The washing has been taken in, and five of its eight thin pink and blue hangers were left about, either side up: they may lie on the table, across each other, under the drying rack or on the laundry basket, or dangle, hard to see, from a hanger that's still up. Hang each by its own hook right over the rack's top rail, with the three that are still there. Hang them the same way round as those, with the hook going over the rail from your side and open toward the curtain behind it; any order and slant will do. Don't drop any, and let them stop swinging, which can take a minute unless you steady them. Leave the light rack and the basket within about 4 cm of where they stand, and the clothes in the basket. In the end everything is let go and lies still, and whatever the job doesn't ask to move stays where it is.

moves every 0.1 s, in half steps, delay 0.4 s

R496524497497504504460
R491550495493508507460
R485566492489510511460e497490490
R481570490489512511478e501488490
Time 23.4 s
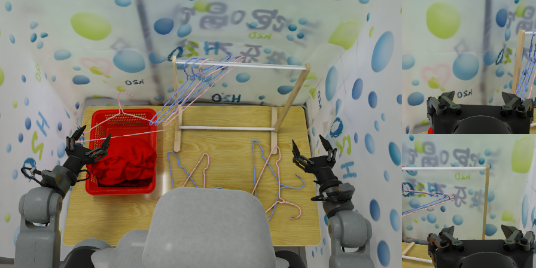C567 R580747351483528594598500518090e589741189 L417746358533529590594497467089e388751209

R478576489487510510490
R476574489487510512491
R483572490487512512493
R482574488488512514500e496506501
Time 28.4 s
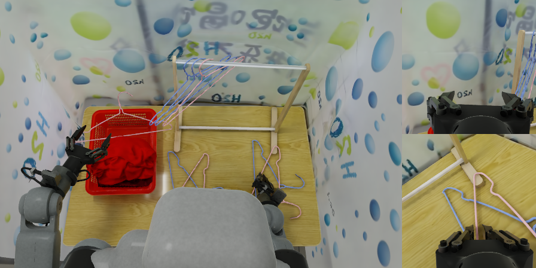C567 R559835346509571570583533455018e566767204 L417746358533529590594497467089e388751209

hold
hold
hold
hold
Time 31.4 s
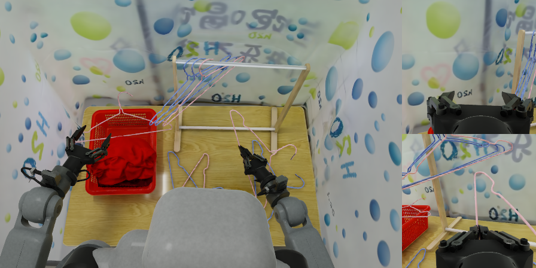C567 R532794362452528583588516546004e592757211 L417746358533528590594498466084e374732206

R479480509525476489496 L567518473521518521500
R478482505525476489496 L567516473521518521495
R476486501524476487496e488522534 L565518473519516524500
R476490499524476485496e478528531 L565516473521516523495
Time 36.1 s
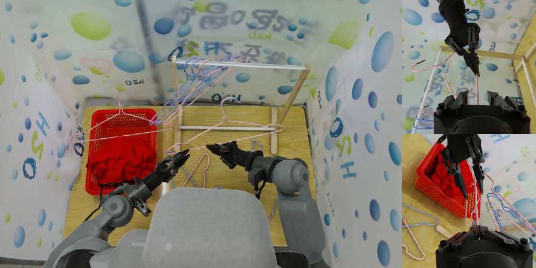C567 R502768351424546546489421560004e583771237 L488767345576509565503599483037e374749229

L510502511
L503502508502500500463
L501500504502500500463
L498500502500500500475
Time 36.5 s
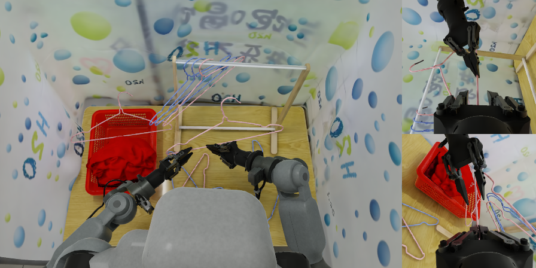C567 R502768351424546546489421560004e583771237 L490768346576509565503598483037e376752231

L498500502500500500494
hold
hold
hold
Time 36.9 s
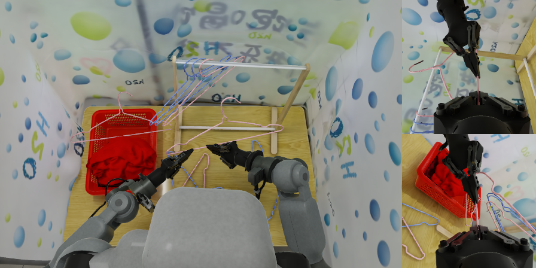C567 R502768351424546546488421560004e583771237 L491768347576508564503599484005e377754232

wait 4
R500500500500500500517
R500500500500500500517
R500500500500500498513
hold
hold
R500504498
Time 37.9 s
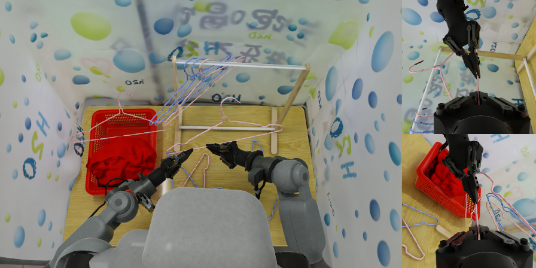C567 R502768351424546546489421560011e583771237 L491768348576509564503599483004e377754232

R500504498
R515494490
R528484482
R542478478
R545476474
R520490455494502503500e543464456 L494500517504492501496
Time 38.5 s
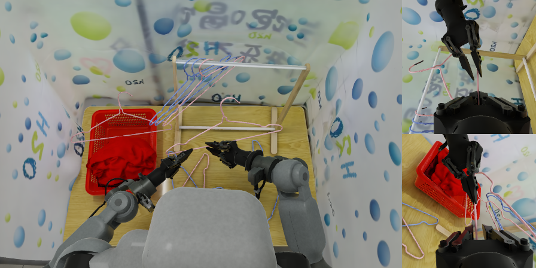C567 R502767351424546546488421560019e584771236 L491768348576509564503599483004e377754232

R494504438487502506500e535464443 L486502534510484503496
R492512453488500502500 L493506521506490501496
R488508457490500503500 L486512532508486501496
R478510442487502506500 L475510556519474504496
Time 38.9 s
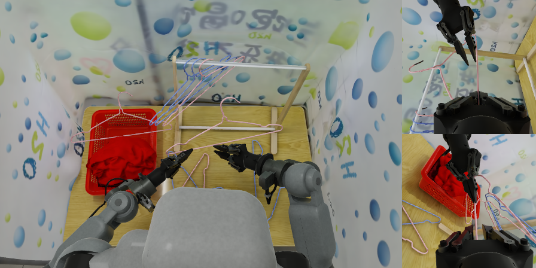C567 R508763346424545546489421560019e587768232 L490768349575508566503599484004e377754232

R482508456489502506500e507482465 L483514539510482503496
R494502483e515484488 L483514537508484501496
R502504498 L473508554517474504496
L485512536510482503496
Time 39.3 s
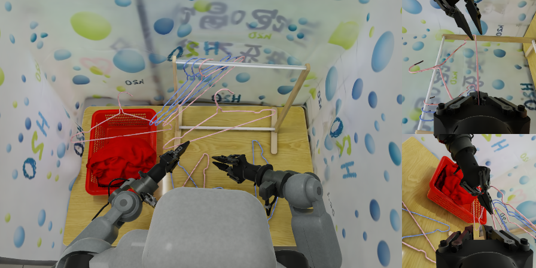C567 R506764335423547543492426566019e591763224 L487767356566502575503600494004e382758231

L488514530508486501496
L481510537512482502496
L484512534510484503496
L491512523506488501496
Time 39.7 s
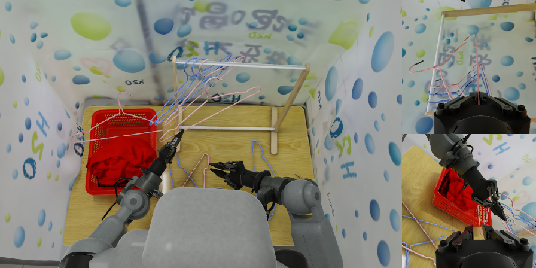C567 R505765332422547542493428569019e592761220 L483768365555496584501600505004e390764231

L492510519504490501496
L494508517504492501496
Re510494503 L492506515504492501496
Re510494503 L494508513504494501496
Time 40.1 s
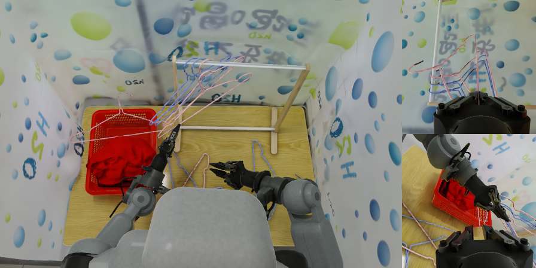C567 R505765332422547542494428569019e592761220 L479769372544489589499599513004e397768233

L496508513504494501496
L496508513504492501496
L498506512502494502496
L499506508
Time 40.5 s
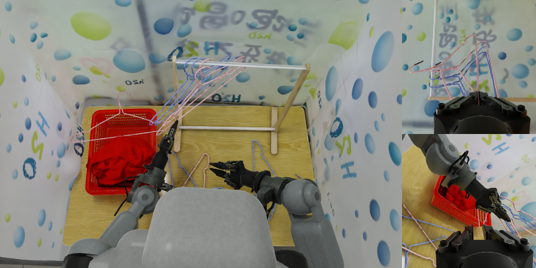C567 R505765332422547542494428569019e593760220 L477769376539485591497598517004e400771234

L499504504
L500506500
L500506500
L500506500
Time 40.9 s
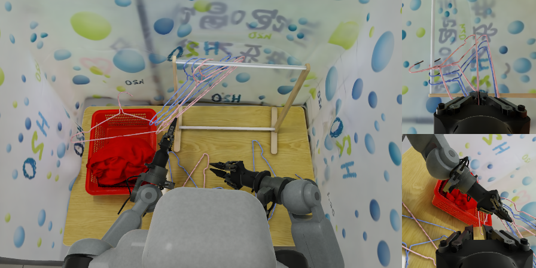C567 R505765332422547542494428569019e593760220 L476769378535483592495598520004e403772235

L500506500
hold
hold
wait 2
L523502521502498500496
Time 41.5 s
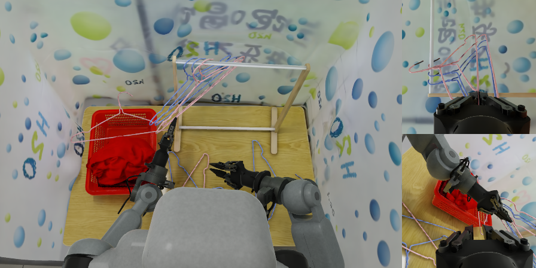C567 R505765332422547542494428569019e593760220 L476770379534483592495598520004e404773236

L541504539
L546502542
L528504531500498500496
L519514520
L516524512
L511526511e499502520
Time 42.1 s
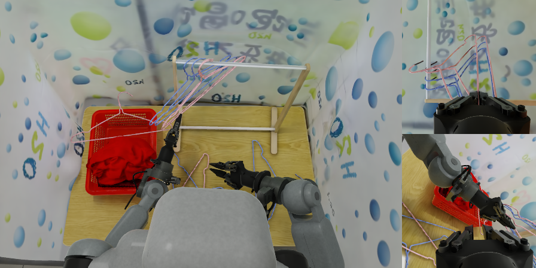C567 R505765332422547542494428569019e593760220 L480770382534482593495598520004e408775239

L509520509e495500521
L507514507
L504514503
L504514503
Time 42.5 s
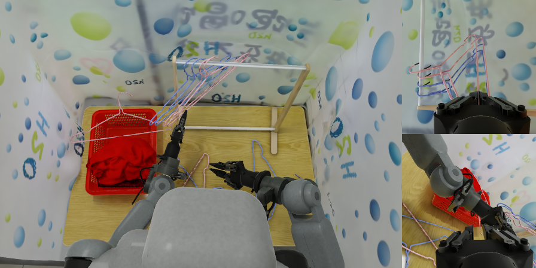C567 R505765332422547542494428569019e593760220 L485773387533482593495598520004e413777244

L504514503
L503512504
L502508502
Le491498509
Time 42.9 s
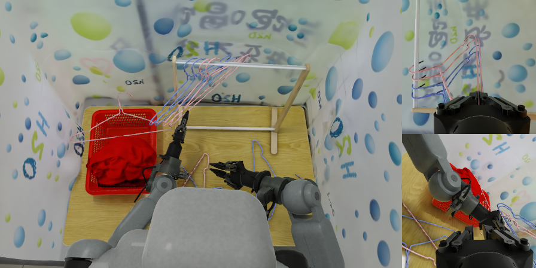C567 R505765332422547542494428569019e593760220 L486777389533482593495598520004e413777247

Le491498507
hold
hold
hold
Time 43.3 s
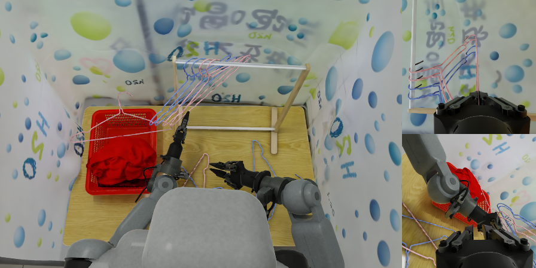C567 R505765332422547542494428569019e593760220 L487779389533482593495598520004e413777247

L500500500500500500516
L500500500500500500516
L500500500500500500513
hold
hold
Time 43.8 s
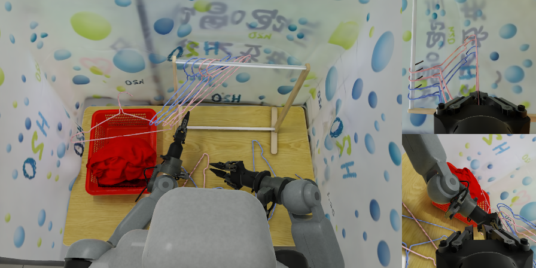C567 R505765332422547542494428569019e593760220 L487779389533482593495598520005e413777248

hold
hold
hold
hold
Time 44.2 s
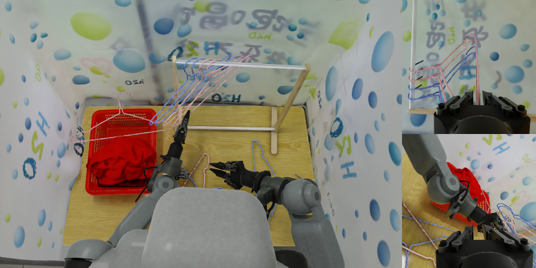C567 R505765332422547542494428569019e593760220 L487779389533482593495598520019e413777248

hold
hold
hold
hold
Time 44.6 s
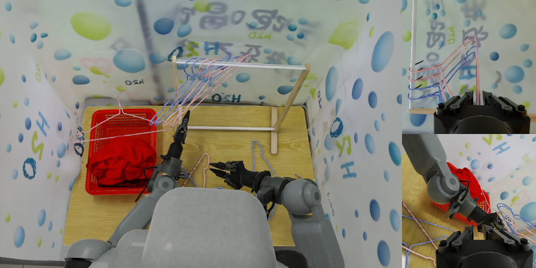C567 R505765332422547542494428569019e593760220 L487779389533482593495598520019e413777248

hold
hold
hold
hold
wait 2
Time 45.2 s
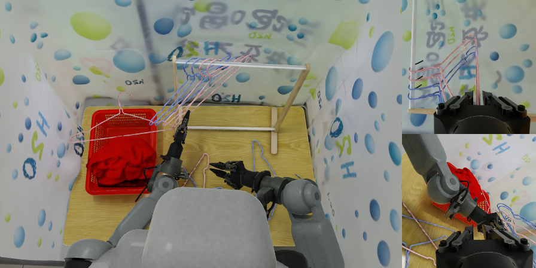C567 R505765332422547542494428569019e593760220 L487779389533482593495598520019e413777248

hold
hold
hold
hold
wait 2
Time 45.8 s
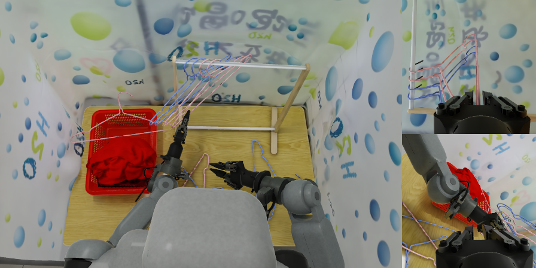C567 R505765332422547542494428569019e593760220 L487779389533482593495598520019e413777248

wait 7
R511516494505498491500 L493504481
R525532489508496483500 L487508463
R534546481511496476500 L485510451
R540554481515496474500 L483506450
R526542482508498483500 L487504463
R526542482508500481500 L494500485
R534550483512498472500 L498496498
R524538483508498481500e500478470 L498496500
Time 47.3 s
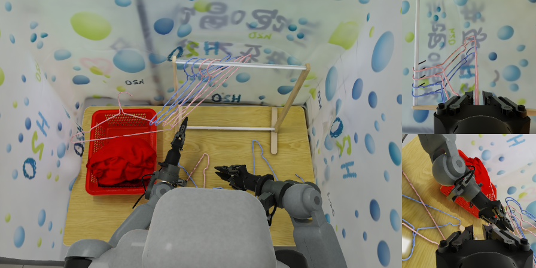C567 R510772330428554544482424563019e595757215 L484781382533483593495598520019e410776243

R524538483508498481505
R536552483510496472505 Le511502490
R522538483506496481500 Le511502490
R520538483506498481500
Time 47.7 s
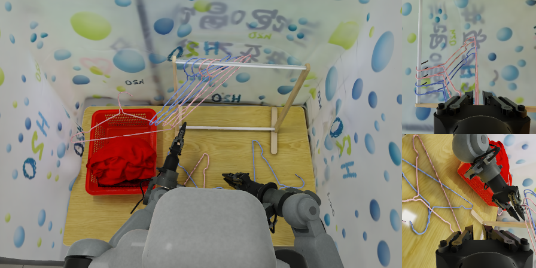C567 R517782327437562547469424557019e594752207 L484781378533483593495598520019e408775240

R532550486510498472500
R518536483506498481500
R520536483504498481500e504480481
R534546485508496471500e505474479
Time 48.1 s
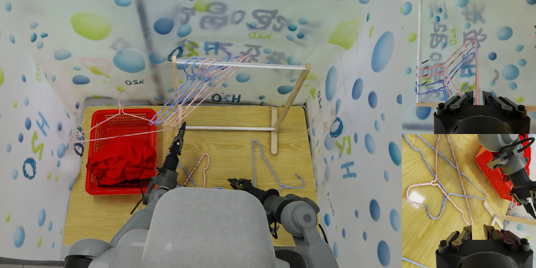C567 R523790325447568551455427551024e593749201 L483781378533482593495598520019e409775239

R520536483503496479500
R520536481504498481500
R538548485508498471500
R541558474506498467500
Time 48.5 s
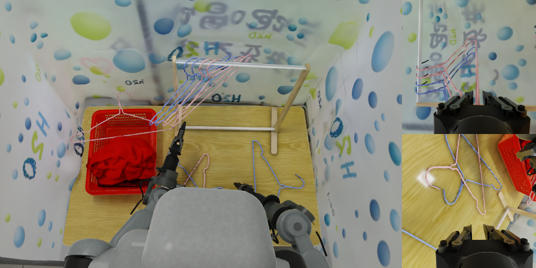C567 R530799323460573555441434546024e592745196 L483781378533482593495598520019e409775239

R541554474505498465500
R520532481502498482500
R522530483502498484500
R549538485504498471500
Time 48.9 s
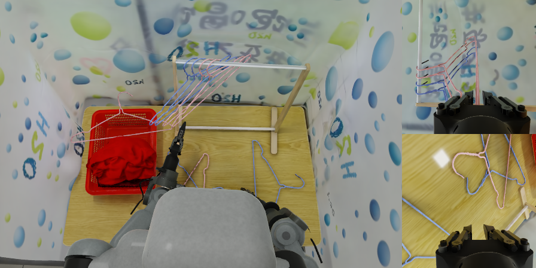C567 R538807321475577559428445541024e592741192 L483781378533482593495598520019e409775238

R534534481499498480500
R536530485499498480500e484498486
R555532489503498473500e482500484
R546534484499500480500
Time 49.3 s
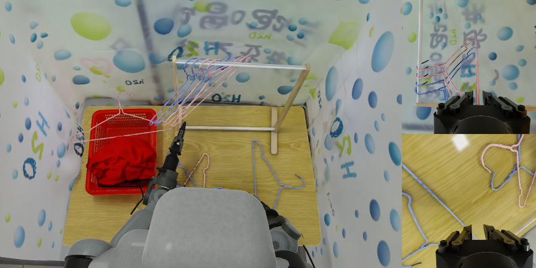C567 R546814318489578562418458539024e592739190 L483781378533482593495598520019e409775238

R547530486497498480500
R549524491497498478500
R545522492497500480500e483508492
R534516498500500484500e474512487
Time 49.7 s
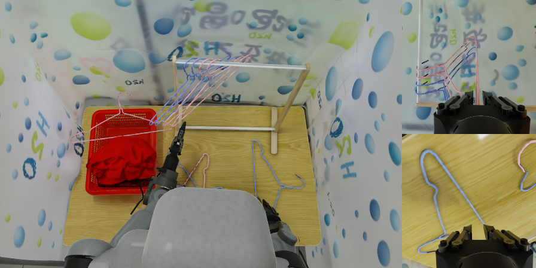C567 R555821316501578562411472537024e591738188 L483781378533482593495598520019e409775238

R520508499501502494500
R516506500499500494500
R520506499499500490500e479512493
R518508500498500488500e470514490
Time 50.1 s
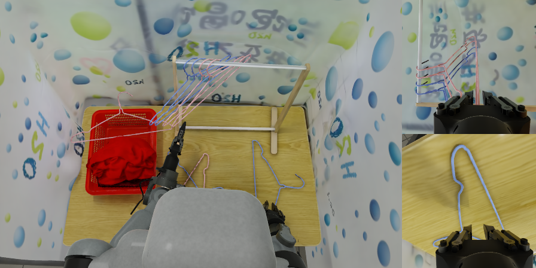C567 R563825314511578561408485536024e591737188 L483781378533482593495598520019e409775238

R516506500499502492500
R514506500499500494500
R514506500499500492500
R514504500499500492500e470514490
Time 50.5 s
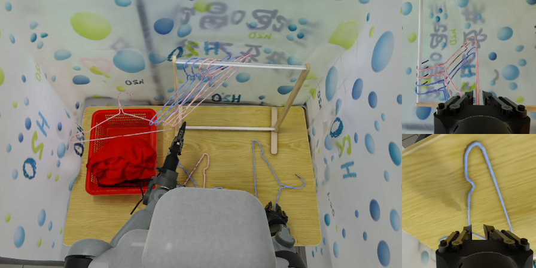C567 R568827313517577561407493535024e588739187 L483781378533482593495598520019e409775238

R510502501e464514487
R506502501
R504502499
hold
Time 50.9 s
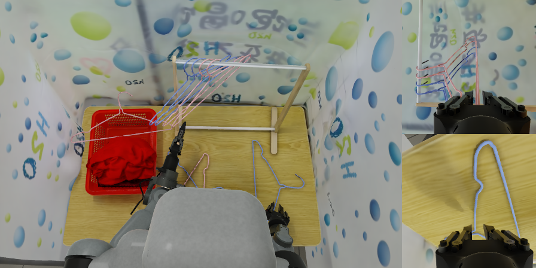C567 R571828313521577560406498535024e585740186 L483781378533482593495598520019e409775238

hold
hold
R506512511
R509522521
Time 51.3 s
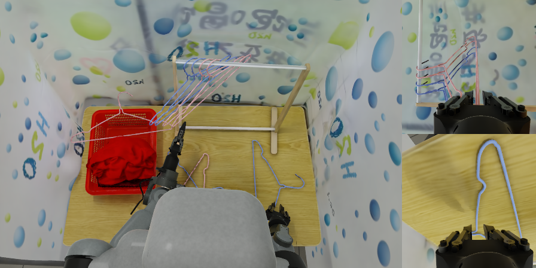C567 R572829313522577560406499535024e582742185 L483781378533482593495598520019e409775238

R507522523500502498500
R505518520e471532510
R502514518e468526504
R503508510
R503506508500500500494
R505508509500500500494
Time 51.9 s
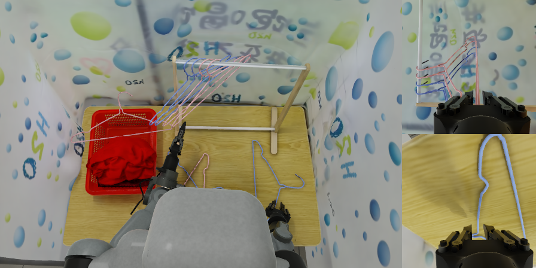C567 R573833316523577560407500536024e581746187 L483781378533482593495598520019e409775238

R506510511500500500495e480514505
R503510510e478514501
R503508506
R503504506
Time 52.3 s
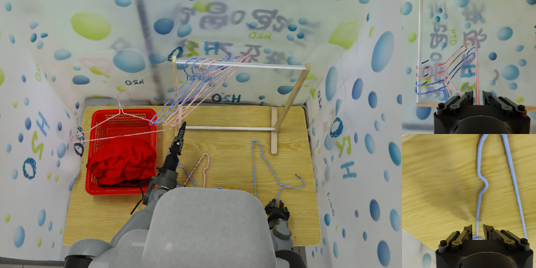C567 R574835318523577560407500536021e577749188 L483781378533482593495598520019e409775238

R503502506
hold
hold
hold
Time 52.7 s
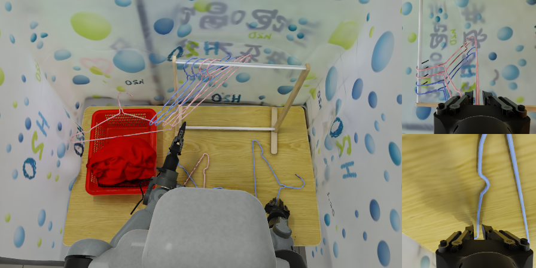C567 R574836319523577560407500536018e575751189 L483781378533482593495598520019e409775238

hold
R500502500
R500502500500500500482
R500502500500500500482
R500500500500500500491
hold
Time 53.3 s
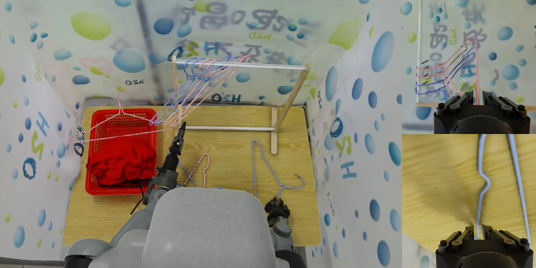C567 R575837320523577560407500536018e575751189 L483781378533482593495598520019e409775238

hold
hold
hold
hold
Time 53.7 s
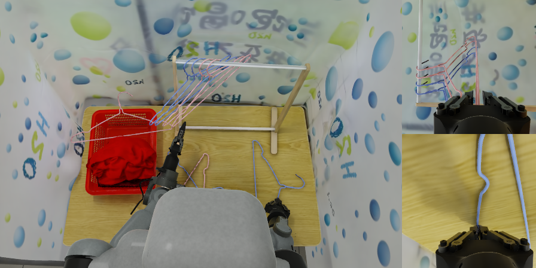C567 R575837320523577560407500536004e575752189 L483781378533482593495598520019e409775238

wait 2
R500482500
R500462498
R498452502
R496456503502502502497
R484464516502506514497
R471472526501508526497
R465466543506510529497e501522524
R462466545506512531497e510522529
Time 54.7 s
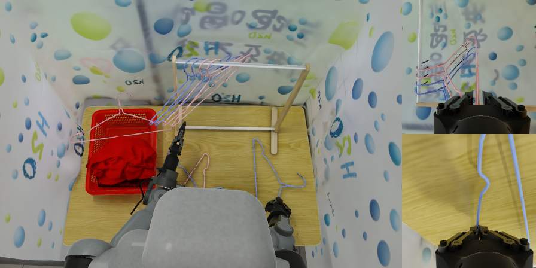C567 R574830320523577560407500536004e574751188 L483781378533482593495598520019e409775238

R464464545506510531497
R466464545506512531497
R465464543506514531497e514518530
R463464543506512533497e534510532
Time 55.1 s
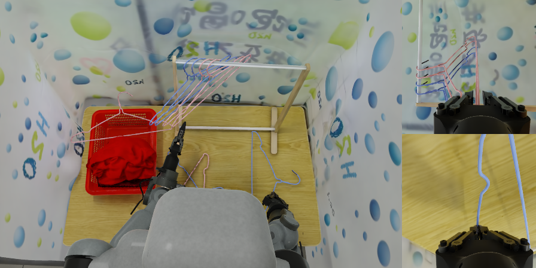C567 R567825325511580559411481542004e573754190 L483781378533482593495598520019e409775238

R465464539504508532497 L521500507497502494500
R469464540504510532497 L542502513496506488500
R471468536504510528497e518512530 L562500514494510485509
R476472531501510526497e532504528 L568502511492510485509
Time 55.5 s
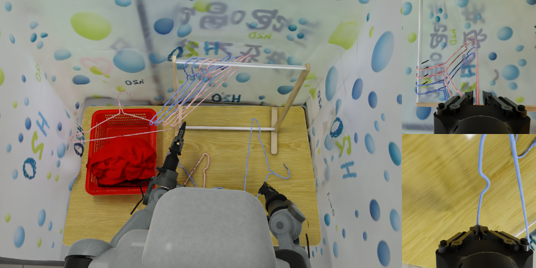C567 R559820332498579561422461549004e572758195 L483781378533482593495598520019e409775238

R481478523501504520497 L564498508494510487507
R483476526503506520497 L562500496494514489507e499502534
R478474529501508524497 L565498487492518489505e485500536
R479476527501508522497e509508521 L560494484493518493500
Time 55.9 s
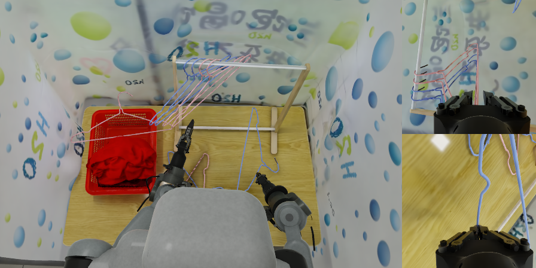C567 R550812340483575564439441553004e574762201 L493780381536483592505598517024e414777242

R480474529503508522497e513506520 L555490471491520491505
R473472528501506526497 L551486457490524489505
R479476525501506520497 L535490463493518493500e471492508
R483476526501506520497 L526494456489516495500e462490503
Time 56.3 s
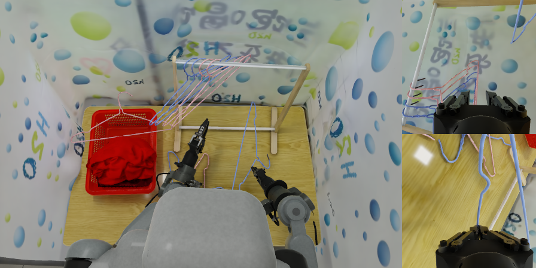C567 R546808344474572565450433555004e574764204 L504780380542484589514598511031e416778247

R474470530502508528497 L527490442487522494500
R483476524501508520497 L519488449491518493500
R485480520500506518497 L512492454490514497500
R483478522500504518497 L512494452485516496500
